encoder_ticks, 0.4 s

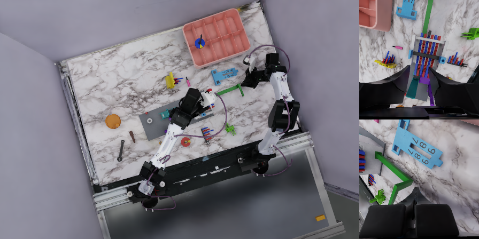R joints -21 124 87 -53 -46 -48, 388 -345 34, 26 67 -69, 51 -70 -49, 0. L joints -44 118 109 -47 13 27, 348 -62 157, 24 -54 -81, -96 -27 -10, 49. Camera 228 49 1462, 5 -1 -100, -29 -96 0
1805,3455,3039,1441,1528,1506,0,1543,3389,3288,1516,2197,2359,49

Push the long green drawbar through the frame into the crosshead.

1808,3454,3039,1420,1519,1506,0,1543,3389,3288,1516,2197,2359,50
